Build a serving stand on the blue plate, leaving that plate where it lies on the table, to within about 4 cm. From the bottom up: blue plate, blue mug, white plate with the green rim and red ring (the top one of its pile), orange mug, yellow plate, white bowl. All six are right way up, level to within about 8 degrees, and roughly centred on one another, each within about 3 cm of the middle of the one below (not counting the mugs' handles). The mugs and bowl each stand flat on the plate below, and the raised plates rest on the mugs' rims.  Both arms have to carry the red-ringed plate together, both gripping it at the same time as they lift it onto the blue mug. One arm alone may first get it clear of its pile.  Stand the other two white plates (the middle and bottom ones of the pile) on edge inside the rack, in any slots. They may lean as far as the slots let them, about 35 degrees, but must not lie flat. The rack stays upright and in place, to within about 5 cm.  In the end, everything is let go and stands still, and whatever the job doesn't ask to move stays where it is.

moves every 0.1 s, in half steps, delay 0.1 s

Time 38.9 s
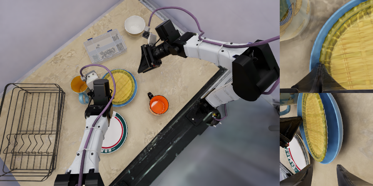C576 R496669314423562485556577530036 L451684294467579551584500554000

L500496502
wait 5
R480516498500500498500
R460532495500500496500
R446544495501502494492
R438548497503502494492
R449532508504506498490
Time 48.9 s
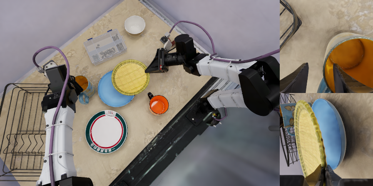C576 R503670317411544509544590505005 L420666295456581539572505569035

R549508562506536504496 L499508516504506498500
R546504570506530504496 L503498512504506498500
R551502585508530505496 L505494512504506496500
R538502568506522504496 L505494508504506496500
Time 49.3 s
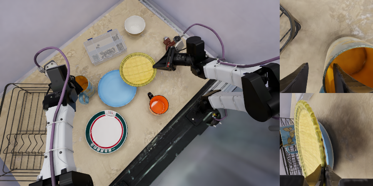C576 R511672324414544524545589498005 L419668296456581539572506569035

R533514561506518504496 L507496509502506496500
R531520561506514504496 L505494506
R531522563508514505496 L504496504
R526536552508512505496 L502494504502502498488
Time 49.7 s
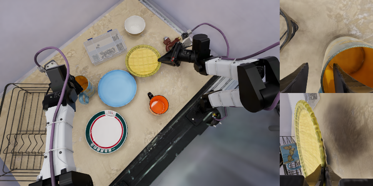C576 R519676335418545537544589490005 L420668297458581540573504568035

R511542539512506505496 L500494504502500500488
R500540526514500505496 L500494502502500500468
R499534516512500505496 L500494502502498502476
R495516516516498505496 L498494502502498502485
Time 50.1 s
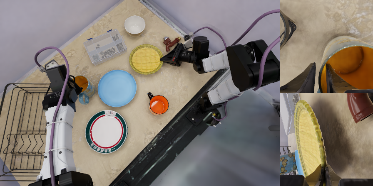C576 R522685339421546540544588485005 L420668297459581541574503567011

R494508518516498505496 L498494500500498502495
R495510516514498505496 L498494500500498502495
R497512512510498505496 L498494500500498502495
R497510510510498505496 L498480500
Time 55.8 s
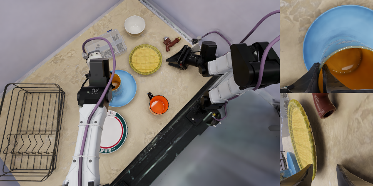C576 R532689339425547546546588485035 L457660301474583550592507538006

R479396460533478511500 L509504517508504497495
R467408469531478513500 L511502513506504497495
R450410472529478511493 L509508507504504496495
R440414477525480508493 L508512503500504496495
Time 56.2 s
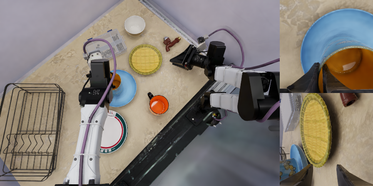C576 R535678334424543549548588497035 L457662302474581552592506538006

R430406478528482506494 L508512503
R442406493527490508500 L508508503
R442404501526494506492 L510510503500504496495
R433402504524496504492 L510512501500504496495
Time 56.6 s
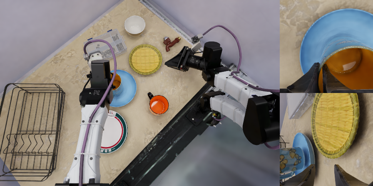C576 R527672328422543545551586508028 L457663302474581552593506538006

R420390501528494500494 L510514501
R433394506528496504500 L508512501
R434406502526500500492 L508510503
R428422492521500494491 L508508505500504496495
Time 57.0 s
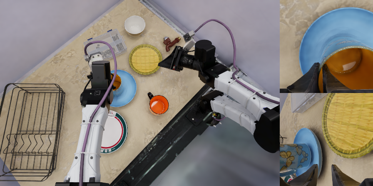C576 R518666325423546544557580517021 L457664302474581552593506537006

R421426481519498490494 L510510503500504496495
R418432473515498485493 L510512503500504496495
R426448476512504481494 L510514501500504496495
R441458485509506487500 L510512501500504496495
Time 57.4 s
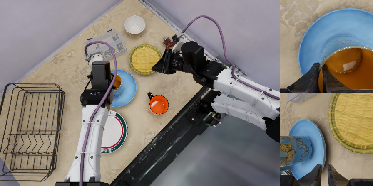C576 R510664318428556542568569525009 L457665302474581553593506538006

R449470484505508490494 L508510503
R455474488502512496494 L510506503
R449466486502510500500 L510504503
R439456485501506508500 L510506503500504496495
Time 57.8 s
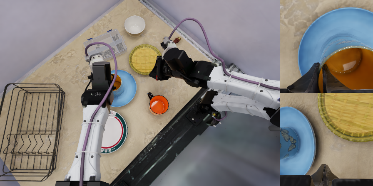C576 R508670312442570541581552525000 L457666302474581553593506537006

R442454493501508512500 L508506501
R446452497501508516500 L508504501
R444450497500506518500 L508504501
R442450497500504520500 L506502501
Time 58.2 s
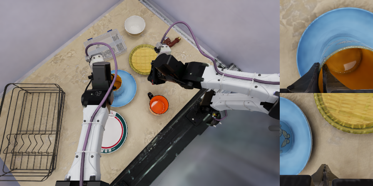C576 R506672309449576542586544525000 L458666302475581553593505537006

R442448497500504522500
R440450495499502512500
R440450495498500500500
R440448497498500502500
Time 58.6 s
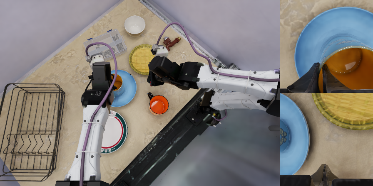C576 R506673308456580541590536526000 L458666303476581553593504536006

R448452500497502510500
R460458501498504518500
R460458501498504524500
R452456502500504528500
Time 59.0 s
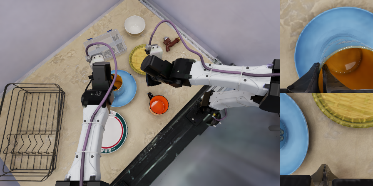C576 R505673307464584540592527527000 L458666303476581553593504536006

R448452504499504530500
R448454504499504530500
R451458504500502528500
R462470501500500522500
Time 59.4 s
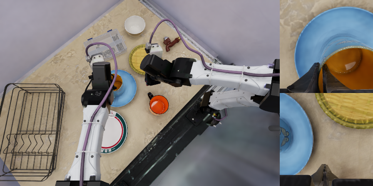C576 R504671307462583540592530525000 L458666303476581553593504536006

R474480498501498516500
R484488499501498510500
R492494499
hold
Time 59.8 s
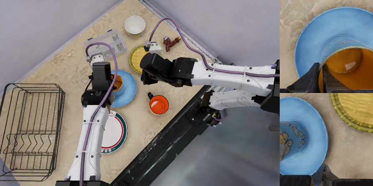C576 R499667307455579541589538525000 L458666303476581553593504536006

R504506500
R506506501
R506506501
R506506501
R506506501
R506506501
R506506501
R506506501
R506506501 L498502500498500500531
R506506501 L498500500498500500531
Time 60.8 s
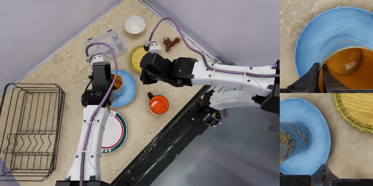C576 R498667307453578541588540525000 L458666303476581553593504536007

R506506499 L500502498498500500527
R504506498 L500504496
R504506498 L501508494
R506506501 L501508494
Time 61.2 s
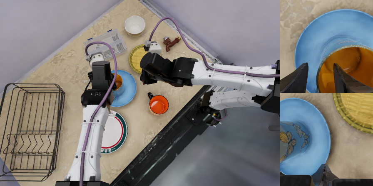C576 R498667307453578541588540525000 L458665303476581554593503536036

R506506501 L501508494
R504506500 L501508494
R504506498 L501508494
R502504498 L501504494
L501498494
L501480492
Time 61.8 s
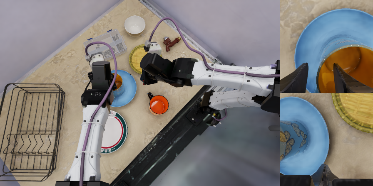C576 R498667307454579540588539525000 L458666303476581554593504536036

L503462488
L505442484
L508428479
L504420480502498500500
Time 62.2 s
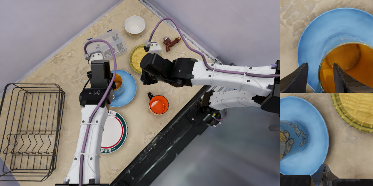C576 R498667307454579540589539525000 L458663303476581553593504536036

L501420484504498498500
R488502481501494494500 L479440506508494497500
R475506462503488488500 L457460528513490493500
R461506442505482484500 L442486545515488489500
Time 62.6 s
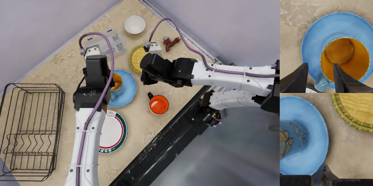C576 R498668306455580540589537526000 L459650303476579557593502536036

R447496437507480485500 L425510556515488485500
R443486441509484487500 L418534565513488483500
R457482464507492493500 L445542555509492487500
R459488460507492491500 L452538546513494483500
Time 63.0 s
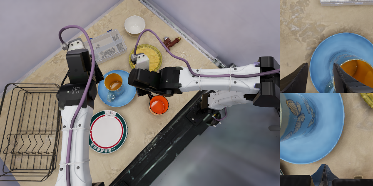C576 R492671295458584535588527540000 L447647309475576561591496542036

R460492454507490487500 L453532536518494481500
R451492444509486487500 L445526533520494480500
R444494431509482485500 L439538509518492477500
R450494433510482483500 L445544485516494475500
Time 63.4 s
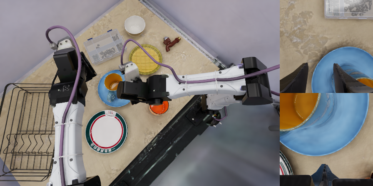C576 R487672286461586534585519548000 L440648313478573565589487544036

R453492440510484483500 L460544472514496475500
R457494444507486485500 L470514455520498474500
R466494451507488485500 L474484450528498476500
R468494455507488485500 L475476436530498475500
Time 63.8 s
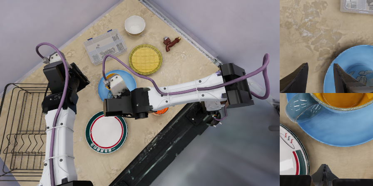C576 R479673276465588532581511558000 L433659305483575564585478548036

R478492470507492491500 L484476458526500480500
R482492476507494493500 L488486457524500482500
R490492481507494493500 L494498449520502482500
R480490478507494493500 L499514424516502477500
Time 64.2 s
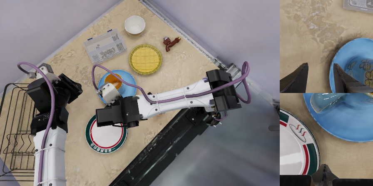C576 R476673270469589532578505562000 L429656296487570570581467548036

R481492482506494495500 L495504439514502481500
R489492491506496497500 L493494443515502483500
R498492500 L499494442515502483500
R496488504 L505506422514502479500
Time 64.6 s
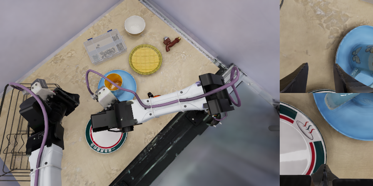C576 R475674267470590532576502565000 L427657285491568573578459548036

R494488501 L503508436512502483500
R494488501 L503504438513502483500
R494488499 L507506436513504483500
R496494500 L509514416512504479500
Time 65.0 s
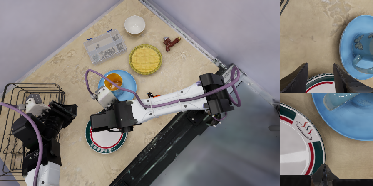C576 R474673268470589533576501565000 L426657273495566575574453547036

L508510434510504483500
L511506437511504485500
L518510431511506485500
L520520411510506483500
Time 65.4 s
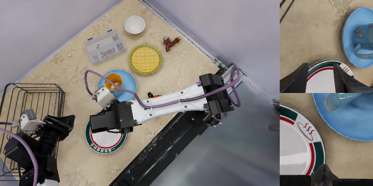C576 R474672268470589534576501565000 L426656262497563577570446547036

L514516429507506485500
L520516431509506487500
L530524426508506483500
L536534407508504481500
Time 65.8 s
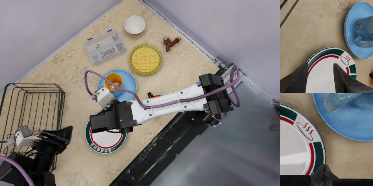C576 R474672268470589534576501565000 L425656251497560580566441546036

L530526428505504484500
L542528433509502487500
L554536434509498487500
L559546425511492485500
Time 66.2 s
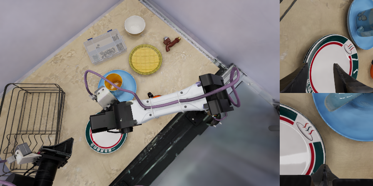C576 R474672268470589534576501565000 L427657240496557582563438547036

L550536428511492485500
L543530439510494483500
L540532449508498479500
L542536455506502478500
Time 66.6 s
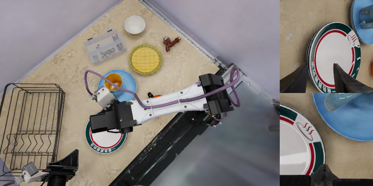C576 R474672268470589534576501565000 L430660229488552584558435549036

L543536464504504478500
L543532472504506480500
L540528477504508482500
L538528479504508482500
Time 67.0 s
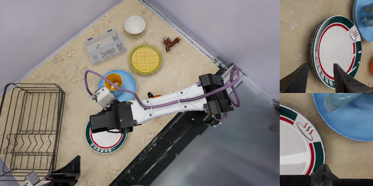C576 R474672268470589534576501565000 L432662223487552585554432550036

L536528479506508482500
L536528481506506482500
L536526481506506482500
L535522489506508482500
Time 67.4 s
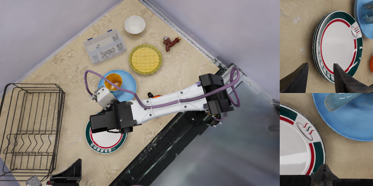C576 R474672268470589534576501565000 L433663220488552585553431550036

L531520493505508484500
L530518499505508484500
L528516500505508486500
L526516500505506486500
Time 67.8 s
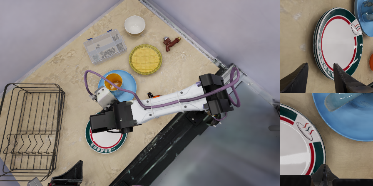C576 R474672268470589534576501565000 L434663219488552585553431549036

L524516500505506486500
L522514500505506486500
L514510501503504490500
L508504501503502494500
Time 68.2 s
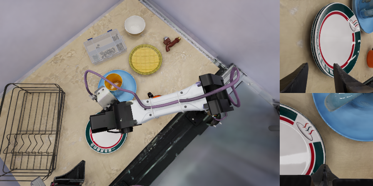C576 R474672268470589534576501565000 L437665219492551586550428547036

hold
hold
hold
hold
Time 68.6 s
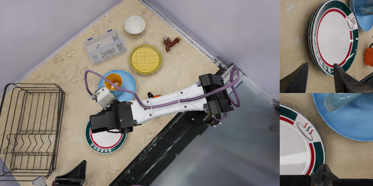C576 R474672268470589534576501565000 L438665219494550586549426546036

R498520500
R498538500
R498542502
R506554503
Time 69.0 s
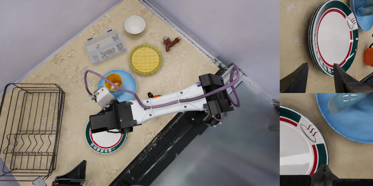C576 R473673268468589534576503565000 L437665219494550586549426546036

R508556503
R510556503
R512554503499500494500
R512550503499500494500
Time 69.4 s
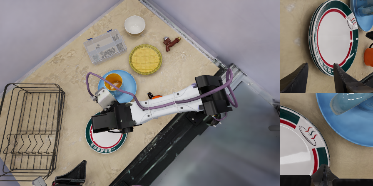C576 R472678267468588534576503565000 L437665219494550586549426546036

R512544503
R512544501501500494500
R512544501501500492500
R514546501501500492500
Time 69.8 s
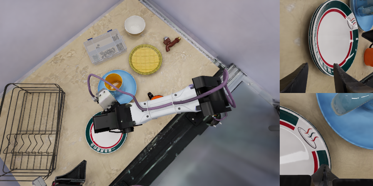C576 R472680267467588533576504565000 L437665219494550586549426546036

R516540503501500492500
R518534504501500492500
R516528505501500492500
R516526505501500492500
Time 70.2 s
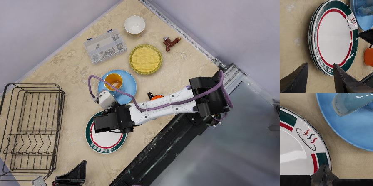C576 R472683267467588533576504565000 L437665219494550586549426546036

R516526505501500492500
R518526504501500492500
R516524503501500492500
R512518501
R514514501501500494500
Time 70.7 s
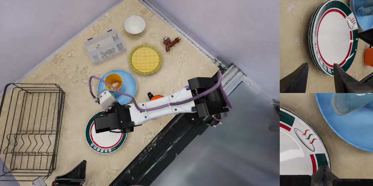C576 R472684267467588533576504565000 L437665219494550586549426546036

R514514501501500494500
R516512503501500494500
R516510503501500492500
R514508501501500494500
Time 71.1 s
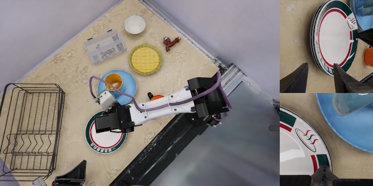C576 R472685267467588533576504565000 L437665219494550586549426546036

R512506501501500494500
R512506501501500494500
R512506501501500494500
R512506501501500494500
R512506501501500494500
R510504503
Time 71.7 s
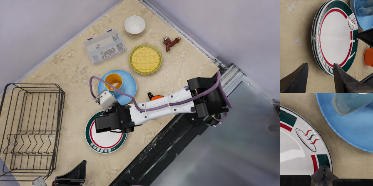C576 R472685267467588533576504565000 L437665219494550586549426546036

R508504503
R506502503
hold
hold
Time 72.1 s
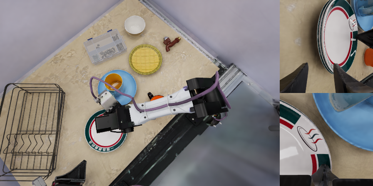C576 R473686267469589533576502565000 L437665219494550586549426546036

hold
R498496502
R498496502
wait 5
R500486502
R500478502
R505470506
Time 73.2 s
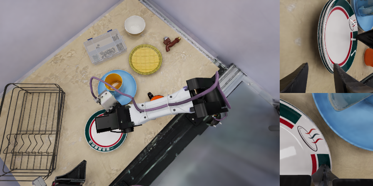C576 R474686267470589533576502565000 L437665219494550586549426546036

R507464509
R501468508
R496476506499500508500
R492486505499500508500
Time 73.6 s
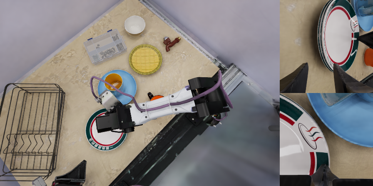C576 R476685267472590533576500565000 L437665219494550586549426546036

R492496505499500506500
R492502505
R490504505499500506500
R490502505499500508500
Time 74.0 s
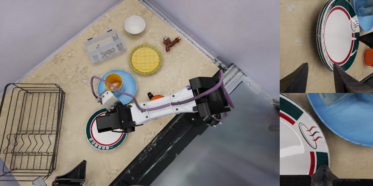C576 R476685268472590533576500565000 L437665219494550586549426546036

R488500505499500508500
R486498505499500508500
R482492504499500510500
R482492502499500510500
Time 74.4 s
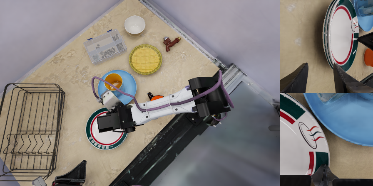C576 R477686268472590533576499565000 L437665219494550586549426546036

R482492504499500510500
R482492502499502510500
R482490502499502508500
R484490501499502508500
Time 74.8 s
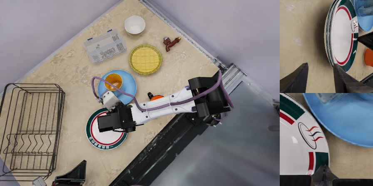C576 R477687268472590533575499566000 L437665219494550586549426546036

R486490501499502508500
R486490499499500506500
R490492499
R494494499
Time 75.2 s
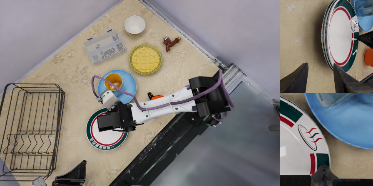C576 R476686268470590533576501565000 L437665219494550586549426546036

R498496500
hold
hold
hold
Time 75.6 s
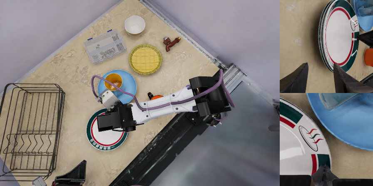C576 R475686268469589533576502565000 L437665219494550586549426546036

R502488502
R502478502
R509474507
R517472512
